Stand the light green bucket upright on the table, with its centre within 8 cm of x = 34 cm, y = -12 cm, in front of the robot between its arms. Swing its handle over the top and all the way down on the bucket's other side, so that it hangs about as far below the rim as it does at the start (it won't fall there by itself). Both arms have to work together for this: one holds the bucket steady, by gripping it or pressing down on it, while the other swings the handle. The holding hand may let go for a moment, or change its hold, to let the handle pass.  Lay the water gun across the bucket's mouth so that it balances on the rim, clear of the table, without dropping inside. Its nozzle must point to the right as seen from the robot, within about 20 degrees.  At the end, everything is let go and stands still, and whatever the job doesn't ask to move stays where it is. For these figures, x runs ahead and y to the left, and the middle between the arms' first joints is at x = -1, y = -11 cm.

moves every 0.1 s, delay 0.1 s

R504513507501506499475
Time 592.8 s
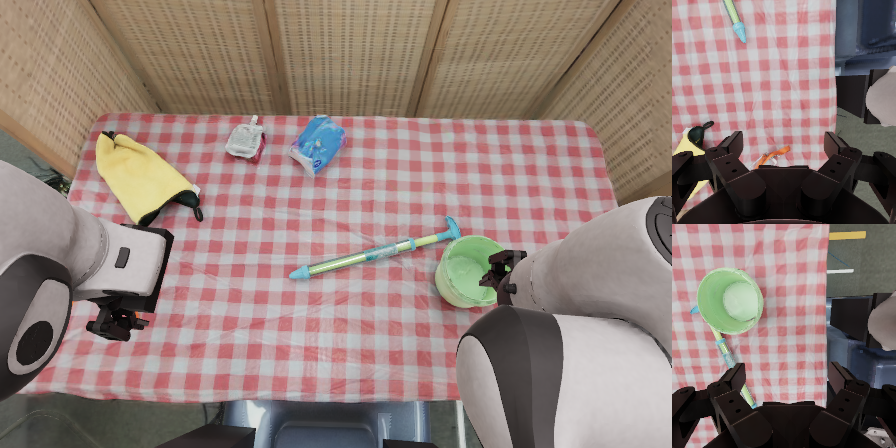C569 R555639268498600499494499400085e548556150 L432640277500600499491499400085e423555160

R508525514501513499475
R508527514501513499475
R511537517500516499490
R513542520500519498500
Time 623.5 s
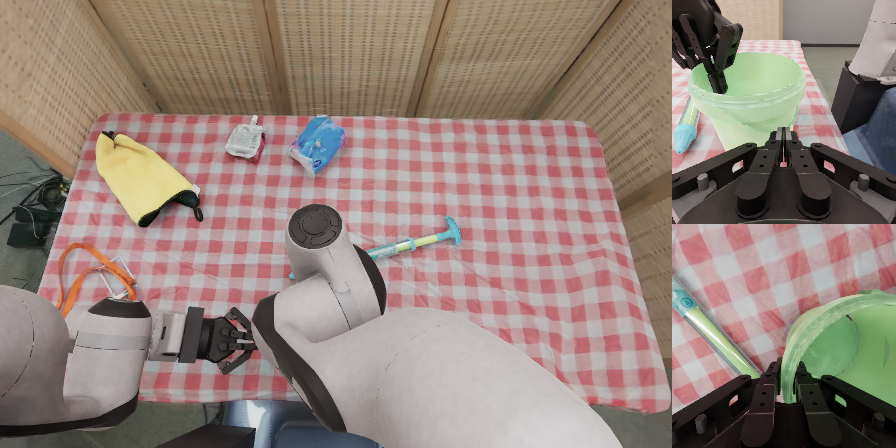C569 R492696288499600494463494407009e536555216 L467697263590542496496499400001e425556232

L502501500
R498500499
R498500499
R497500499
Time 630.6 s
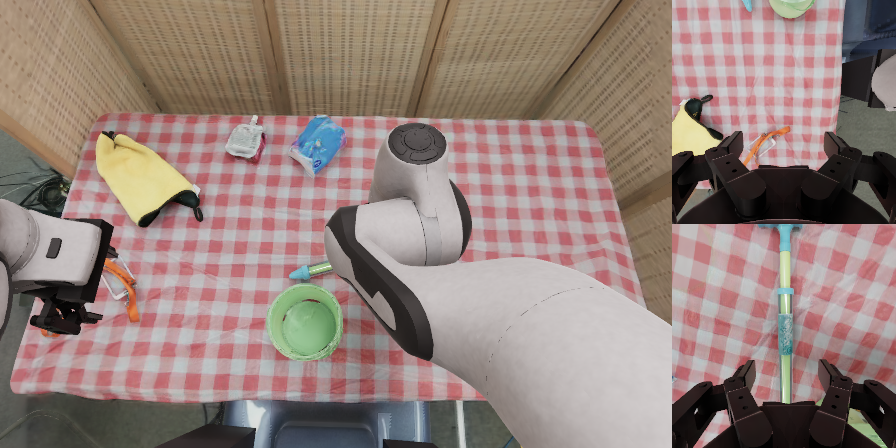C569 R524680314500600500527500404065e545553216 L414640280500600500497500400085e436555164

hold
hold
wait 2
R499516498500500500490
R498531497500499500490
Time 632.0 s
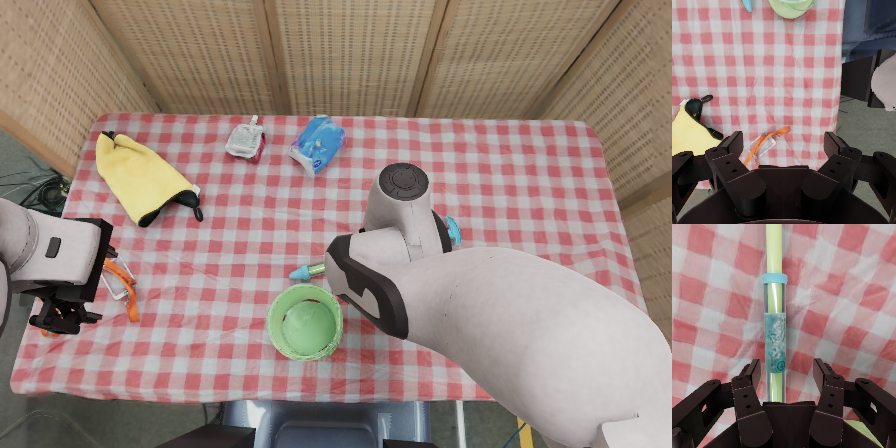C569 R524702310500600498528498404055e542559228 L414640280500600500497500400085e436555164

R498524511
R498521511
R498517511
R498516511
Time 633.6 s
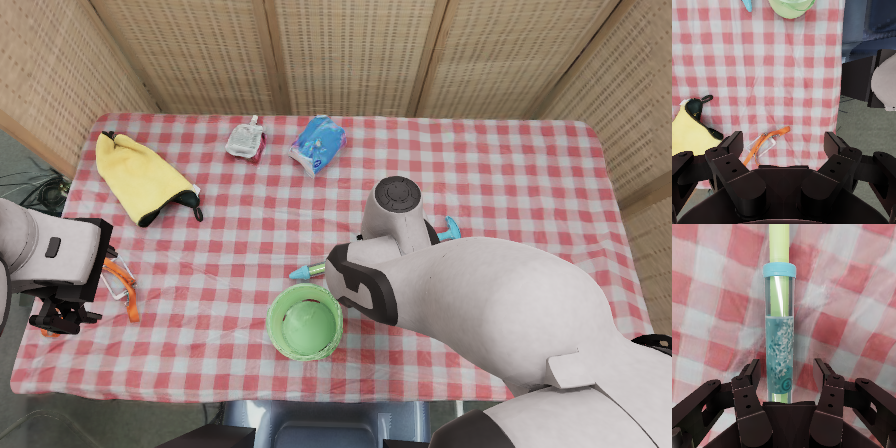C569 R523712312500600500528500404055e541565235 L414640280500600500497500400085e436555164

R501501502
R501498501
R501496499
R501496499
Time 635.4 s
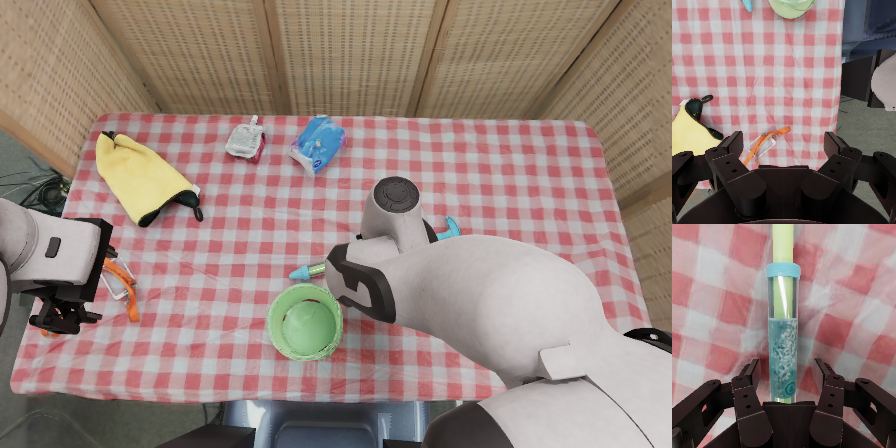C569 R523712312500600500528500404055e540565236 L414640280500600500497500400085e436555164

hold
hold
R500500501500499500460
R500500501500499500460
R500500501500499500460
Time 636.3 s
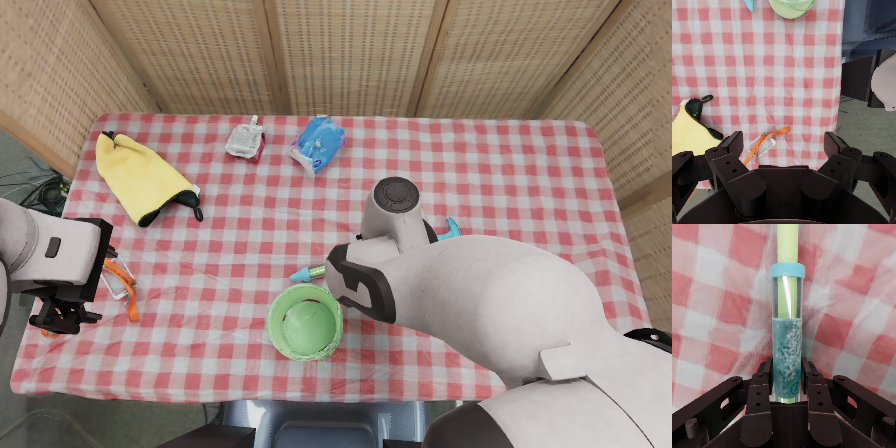C569 R523712312500600500528500404026e540565236 L414640280500600500497500400085e436555164

hold
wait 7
R500477501500499500490
R500453501500498500490
R500431500500497500490
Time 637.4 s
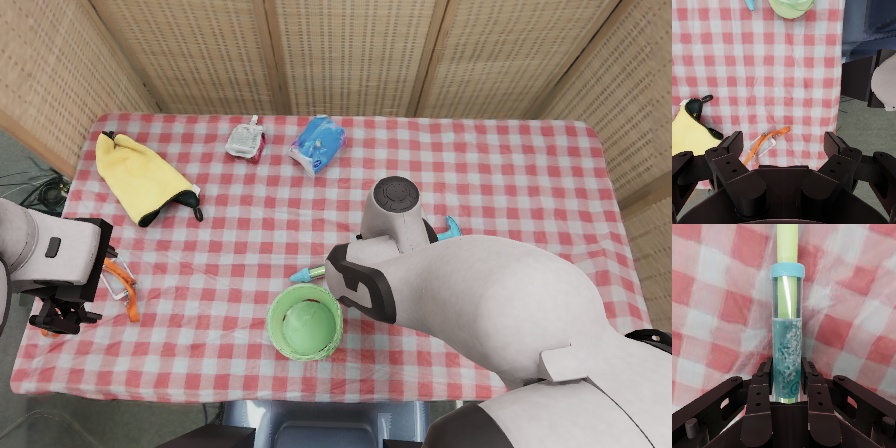C569 R523711312500600500529500404026e541564234 L414640280500600500497500400085e436555164

R500416499500496500490
R500411497500496500490
R499413495500495501490
R495430491500489501490
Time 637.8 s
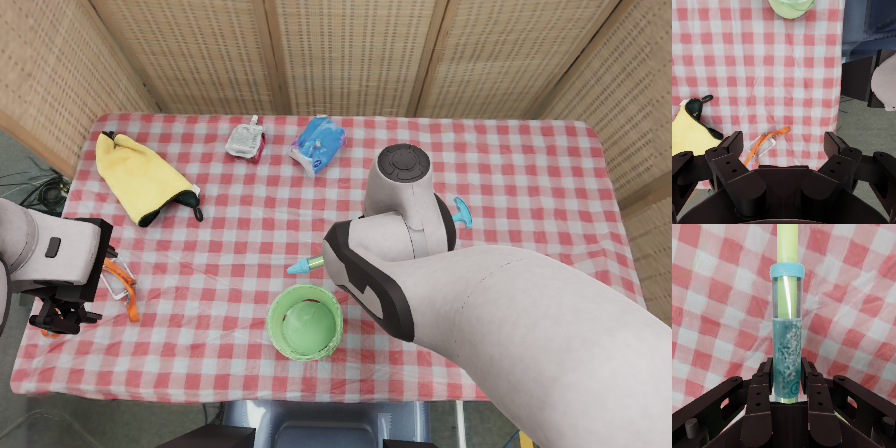C569 R523692314501600500533499405026e543557224 L414640280500600500497500400085e436555164

R492446488500482501490
R488468485499477501490
R485483483499475501490
R485494482499474501490
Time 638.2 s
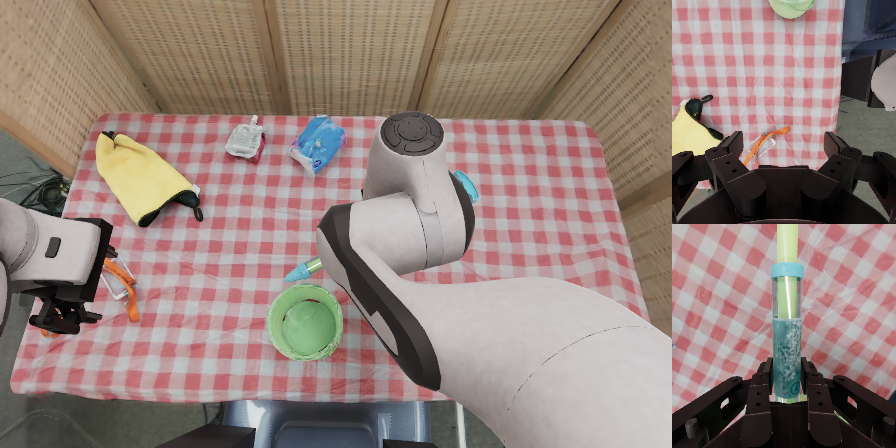C569 R522670312502600501550500413026e545551209 L414640280500600500497500400085e436555164

R485500481499473501490
R485502479499473501490
R485501479499473501490
R484500479499473502490
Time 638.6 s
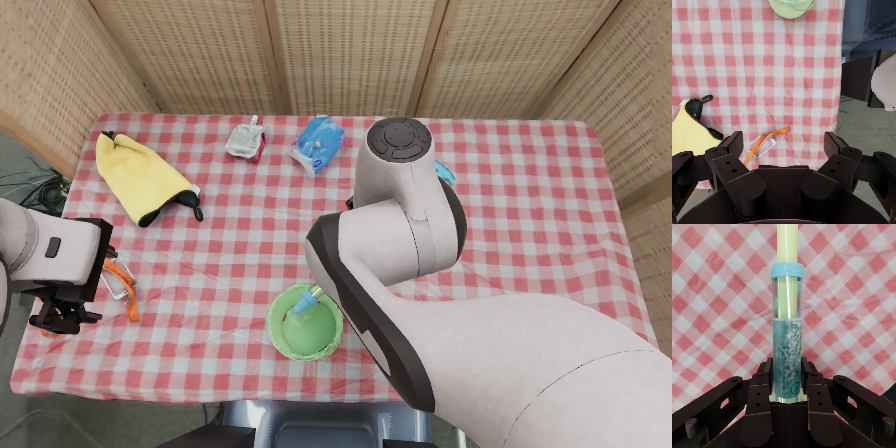C569 R518670308502600500572499431026e545550207 L414640280500600500497500400085e436555164

R483499479499473502490
R482499479500473502490
R481499478500473502490
R481499478500473502490
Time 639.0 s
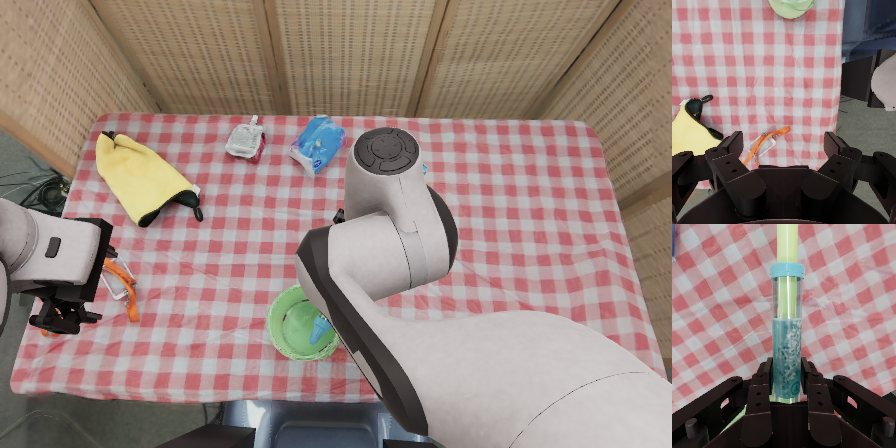C569 R515670304502600500589498454026e545550204 L414640280500600500497500400085e436555164

R481499478500473502490
R481499479500473502490
R481500479500473503490
R481500479500473503490
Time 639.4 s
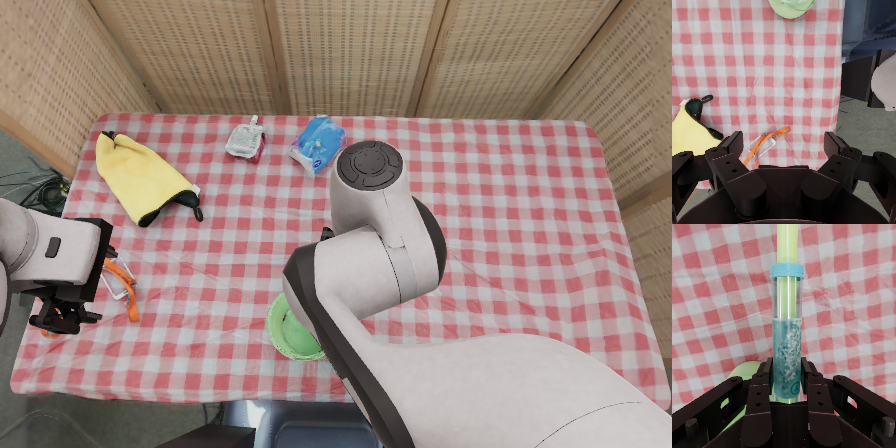C569 R510670299503600500598497482026e544549202 L414640280500600500497500400085e436555164

R481500479500474503490
R481500479500474503490
R480500479500474503490
R480500479500473503490
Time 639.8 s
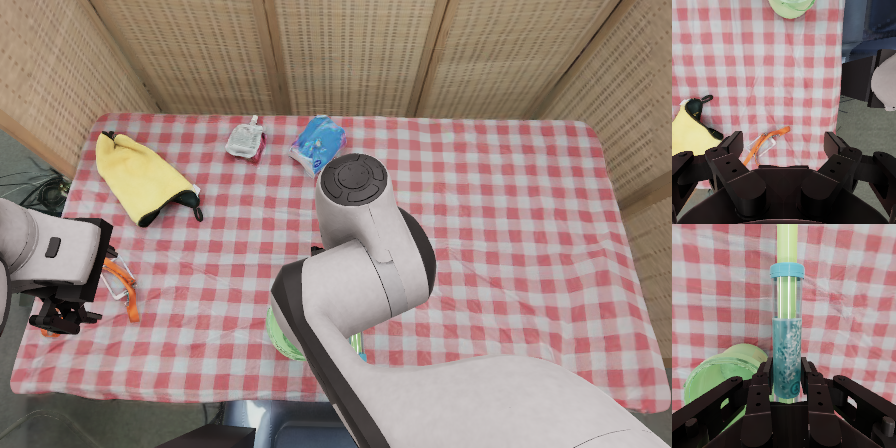C569 R507670295503600500599497510026e544549199 L414640280500600500497500400085e436555164

R480500479500473504490
R480500480500473504490
R480500480500474504490
R480500480500474504490
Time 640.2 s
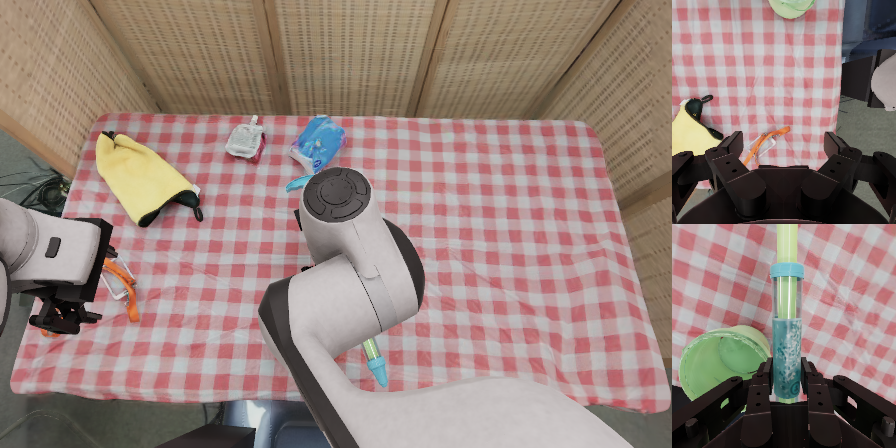C569 R503670291504600500592497539026e544548197 L414640280500600500497500400085e436555164

R479500479500474504490
R479500479500474504490
R479500479500474504490
R479500479500474505490
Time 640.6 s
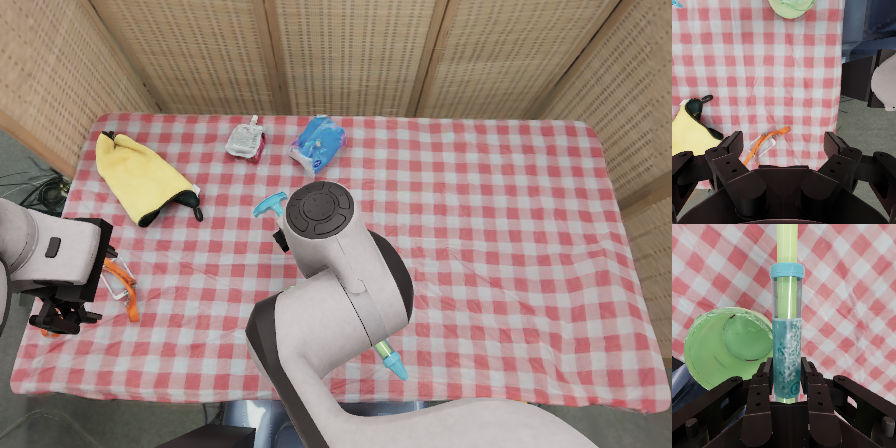C569 R499670287504600500577497563026e544548195 L414640280500600500497500400085e436555164

R479500479500474505490
R479500479499474505490
R479500479499474505490
R479500479499474505490
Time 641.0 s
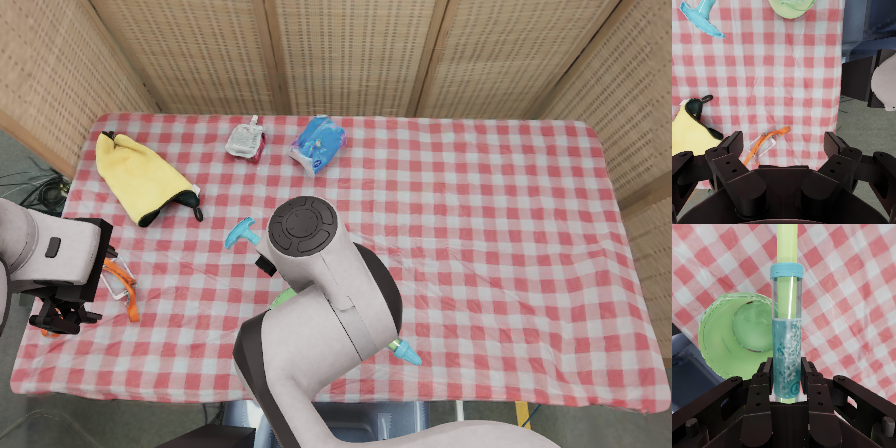C569 R495670283504600500559497581026e544548193 L414640280500600500497500400085e436555164

R479501478499474504490
R480502478500474504490
R480504478500474504490
R481511480500474505490
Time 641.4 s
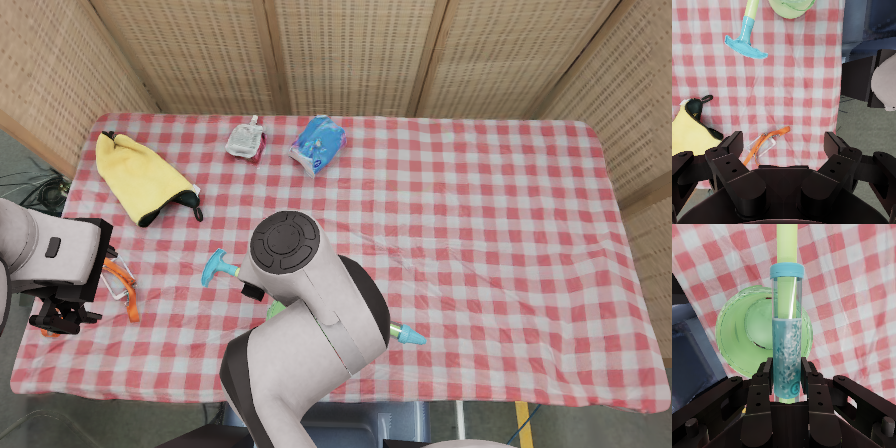C569 R491670279504600500534499594026e544548192 L414640280500600500497500400085e436555164

R483518482499476505490
R486517485499483505490
R489520489499490504490
R490521494499495504490
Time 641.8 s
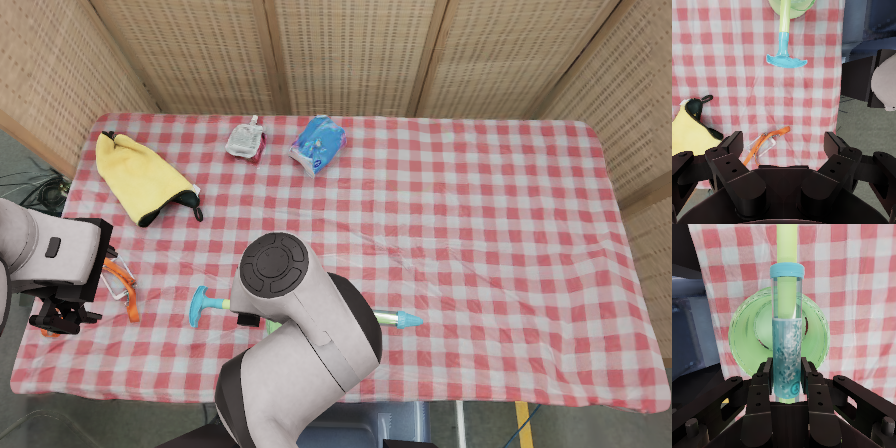C569 R488673274504600501507499600026e544548191 L414640280500600500497500400085e436555164

R490522496499498504490
R490522497499499504490
R490521498499499504490
R490518498499500504490
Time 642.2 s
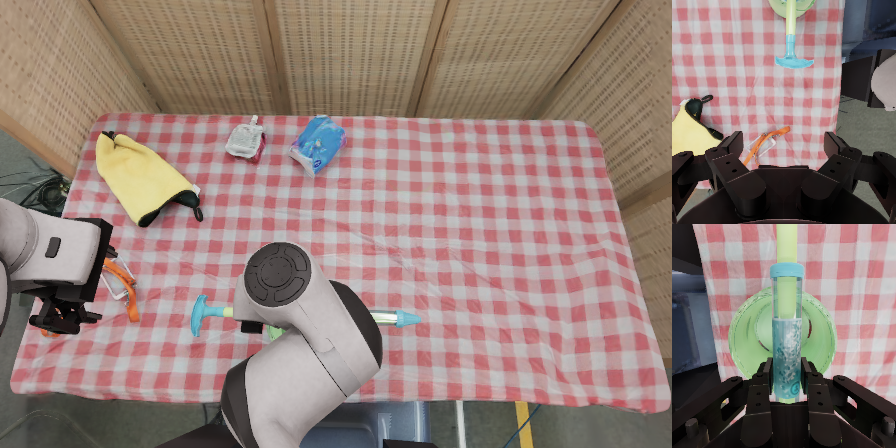C569 R488676273503600501503499600026e544548193 L414640280500600500497500400085e436555164

R490517498499500503490
R491516498499501503490
R491517498499501503490
R491515498499501503490
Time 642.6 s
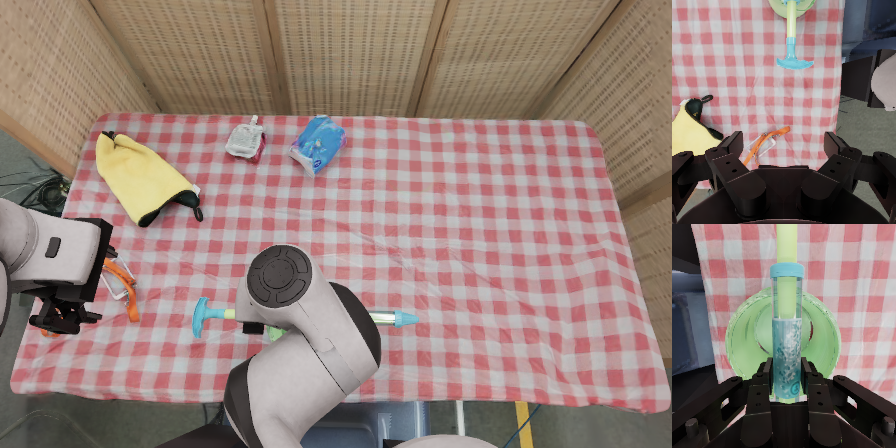C569 R488679273503600501502499600026e542548195 L414640280500600500497500400085e436555164

R491513498499501503490
R492511499499501503490
R492509499500501503490
R492508499500501503490
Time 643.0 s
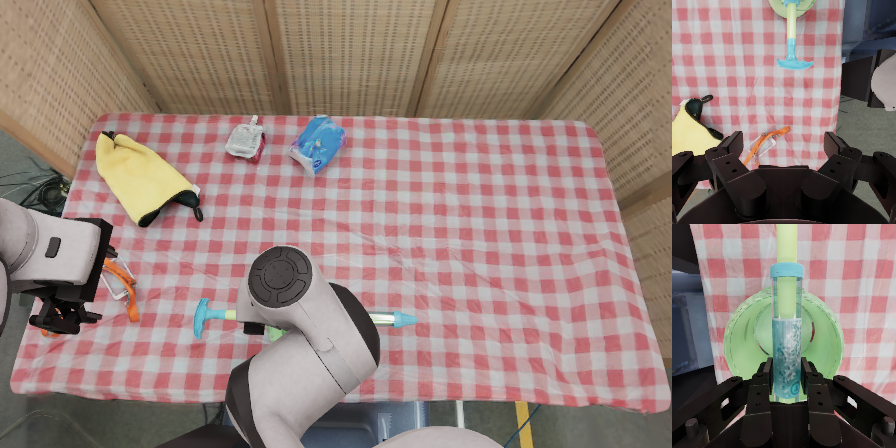C569 R488681273503600500502500600026e542549196 L414640280500600500497500400085e436555164

R492508499500501503490
R493507498
R494506497
R495503498
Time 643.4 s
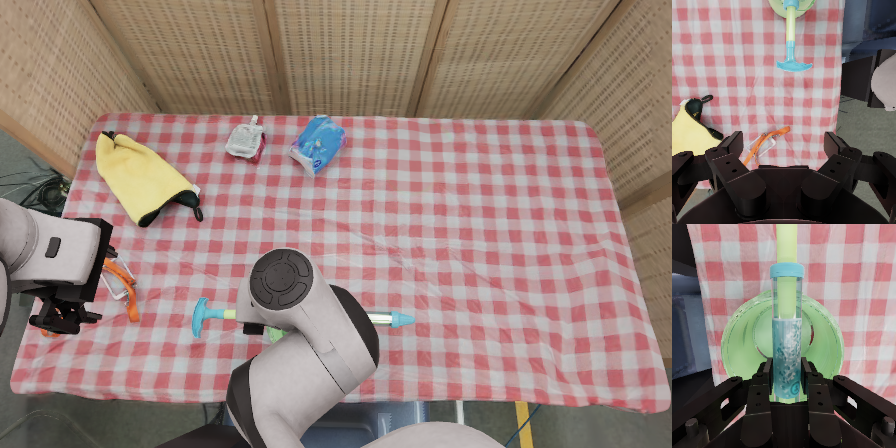C569 R486682274501600501503499600026e541549197 L414640280500600500497500400085e436555164

R498501498
R499501498
hold
hold
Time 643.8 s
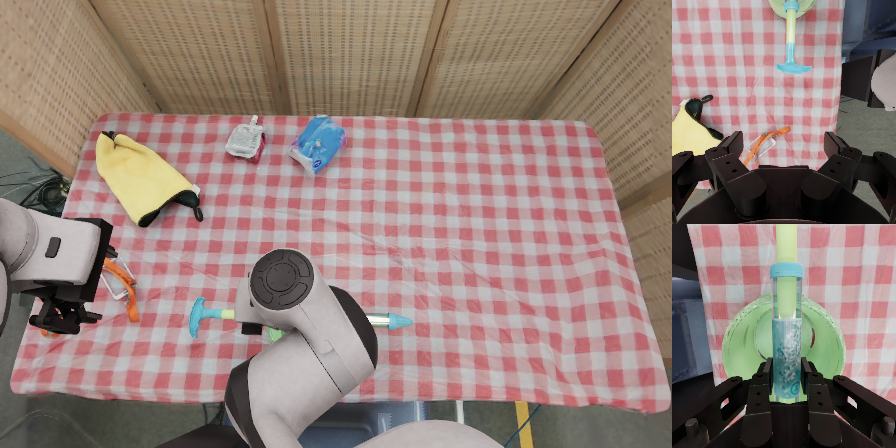C569 R486682273500600501503499600026e541549197 L414640280500600500497500400085e436555164

hold
R500501499499499500534
R500501499499499500534
R500501499499500500534
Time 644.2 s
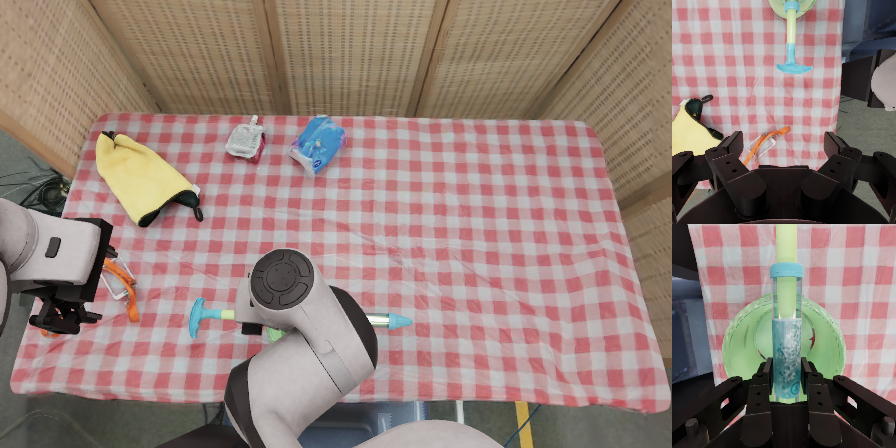C569 R485682273500600500503500600030e541549197 L414640280500600500497500400085e436555164

R500501500500500500526
R501499501500500500514
R501497502
R500497502
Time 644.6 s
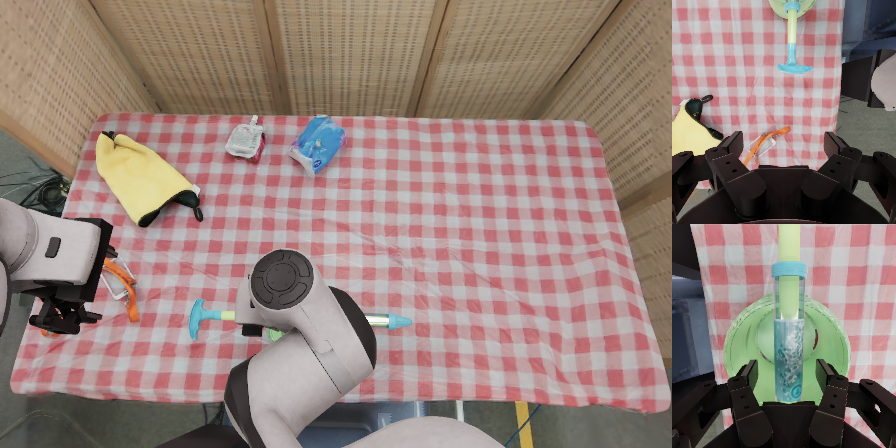C569 R485684272500600499502501600060e541549198 L414640280500600500497500400085e436555164

R500497502
R500497502
R500497502
R500497502
R501497502
R501498501
R502480500
R502461500
